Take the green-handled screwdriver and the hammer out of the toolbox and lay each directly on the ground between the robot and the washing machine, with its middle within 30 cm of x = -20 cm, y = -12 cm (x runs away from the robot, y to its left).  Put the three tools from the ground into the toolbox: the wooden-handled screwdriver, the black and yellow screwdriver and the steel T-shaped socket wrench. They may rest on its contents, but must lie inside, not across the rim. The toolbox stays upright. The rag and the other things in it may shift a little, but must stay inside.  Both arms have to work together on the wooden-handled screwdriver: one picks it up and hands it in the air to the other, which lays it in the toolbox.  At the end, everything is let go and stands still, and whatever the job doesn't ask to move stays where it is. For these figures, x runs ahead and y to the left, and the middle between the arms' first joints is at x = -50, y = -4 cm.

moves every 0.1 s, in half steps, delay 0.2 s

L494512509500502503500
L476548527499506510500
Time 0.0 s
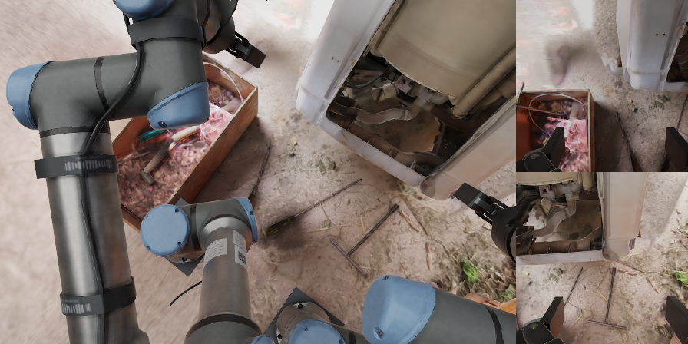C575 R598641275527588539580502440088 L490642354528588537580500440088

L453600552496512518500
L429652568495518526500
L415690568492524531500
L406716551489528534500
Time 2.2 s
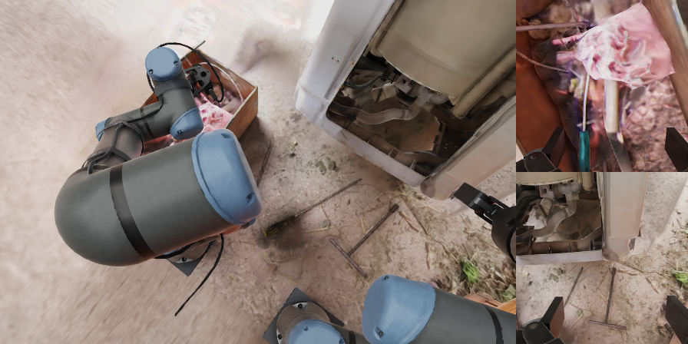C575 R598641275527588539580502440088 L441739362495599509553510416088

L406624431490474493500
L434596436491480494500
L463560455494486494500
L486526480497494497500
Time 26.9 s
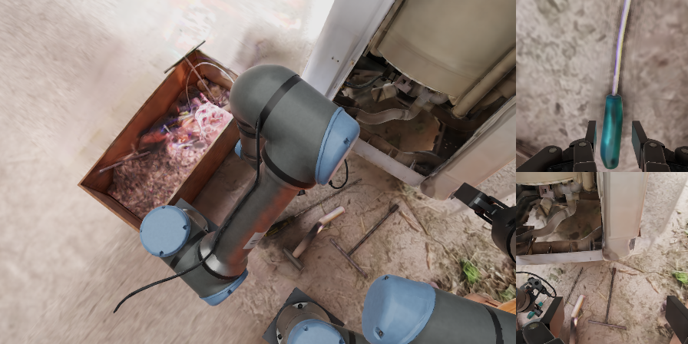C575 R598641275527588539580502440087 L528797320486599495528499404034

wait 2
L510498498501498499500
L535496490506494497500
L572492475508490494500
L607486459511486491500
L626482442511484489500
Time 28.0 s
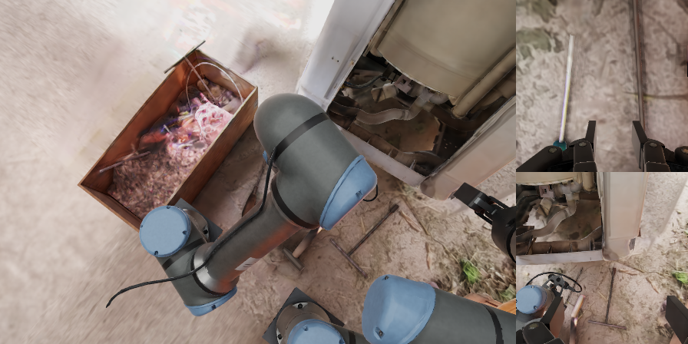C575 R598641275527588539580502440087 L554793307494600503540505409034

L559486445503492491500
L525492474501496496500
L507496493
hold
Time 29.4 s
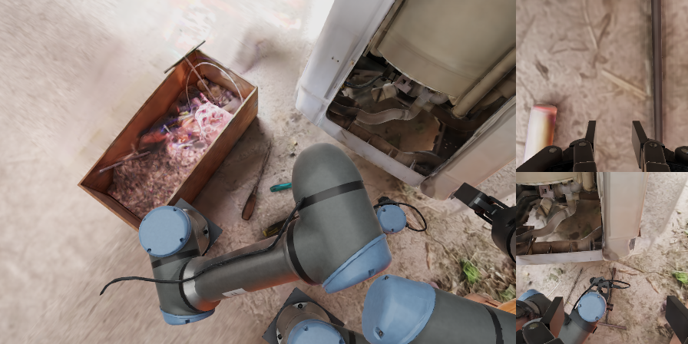C575 R598641275527588539580502440087 L589796277500600502563501422034

L504506490
L497504500
hold
hold
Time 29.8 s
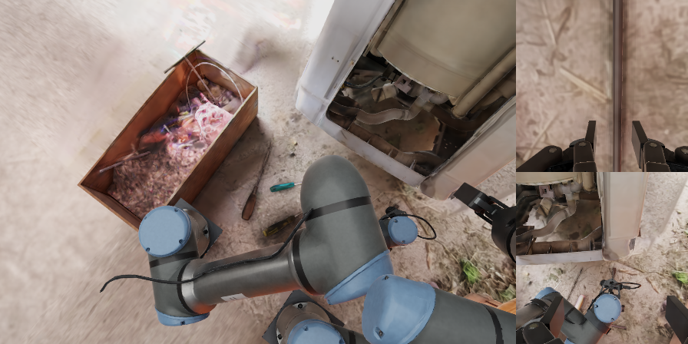C575 R598641275527588539580502440087 L595799271500600500567500426034

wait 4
L501506499
L503512497
L504520496
L506520494501498501500
L504520496
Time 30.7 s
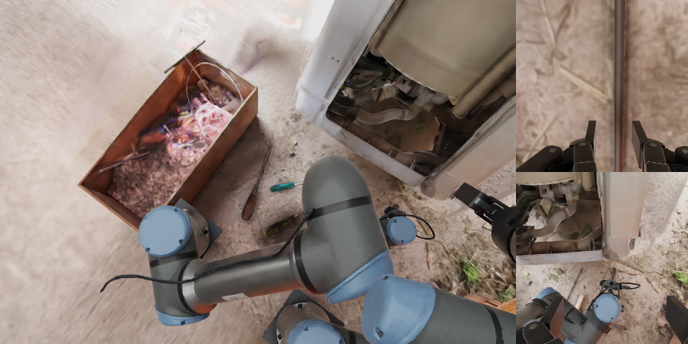C575 R598641275527588539580502440087 L594800271500600500567500426034

L503518497
L501518499
L504518499
L503514500
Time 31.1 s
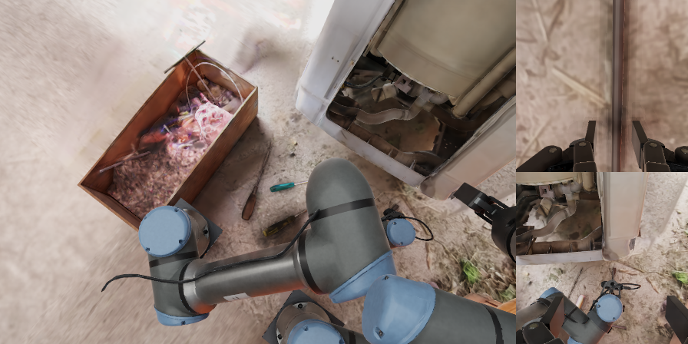C575 R598641275527588539580502440087 L595804270499600500568501427034

L503512500
L501504499500500500466
L501500499500500500466
L500500500500500500468
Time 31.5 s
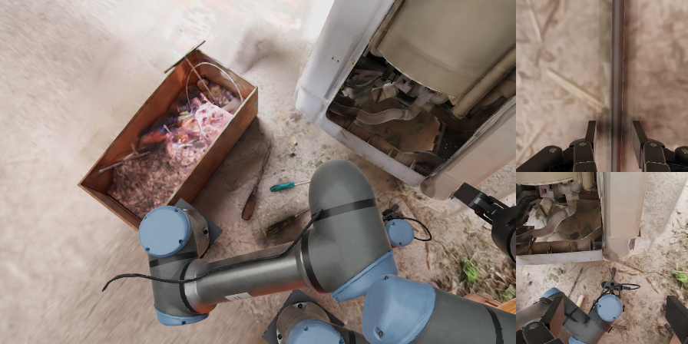C575 R598641275527588539580502440087 L595807270499600500568501427034

L500500500500500500484
L501510501500500500491
L501510501500500500491
L500506500500500500491
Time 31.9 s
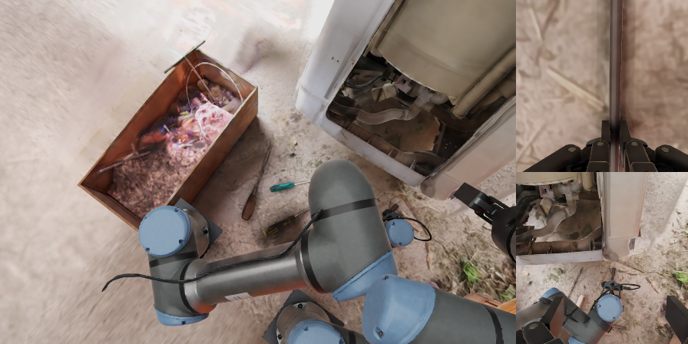C575 R598641275527588539580502440087 L595806270499600500568501427010

L504518501
L504516501
L499510501
L501500504
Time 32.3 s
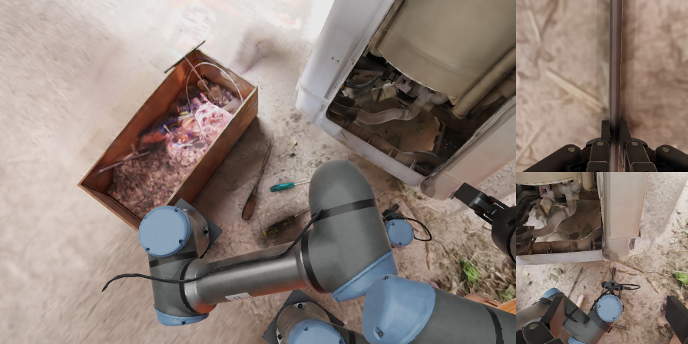C575 R598641275527588539580502440087 L595807269499600500568500426011

L500500500
L500500500
L500498500
hold
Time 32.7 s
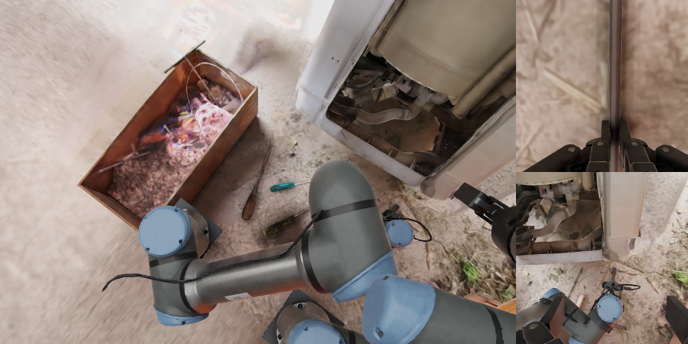C575 R598641275527588539580502440087 L595807269500600500568500426010

hold
hold
L500488500
L500476500
L503468500
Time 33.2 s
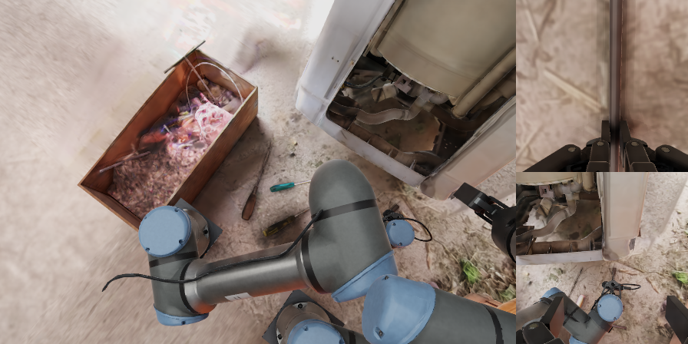C575 R598641275527588539580502440087 L595807269499600500568501427010

L503466500
L503470500
L503472500
L503484500
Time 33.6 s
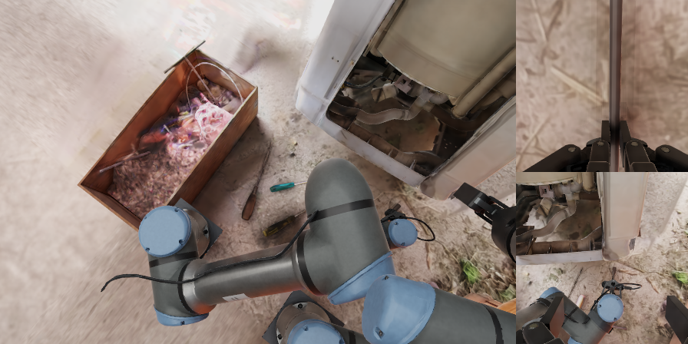C575 R598641275527588539580502440087 L595802269499600500568501427010

L503492500
hold
hold
L487488510497502500490
